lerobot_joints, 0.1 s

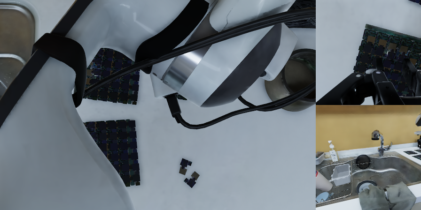R joints -13 49 -23 -68 20 114 43, 670 -351 43, 1 2 -100, 99 17 1, 29. Camera 453 -208 699, 23 -13 -97, -3 -99 12
{"j1.pos": -13.2, "j2.pos": 49.0, "j3.pos": -23.0, "j4.pos": -68.0, "j5.pos": 19.8, "j6.pos": 113.8, "j7.pos": 42.7, "grip.pos": 33}

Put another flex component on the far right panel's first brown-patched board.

{"j1.pos": -11.9, "j2.pos": 40.3, "j3.pos": -22.6, "j4.pos": -82.8, "j5.pos": 16.6, "j6.pos": 120.2, "j7.pos": 28.1, "grip.pos": 33}
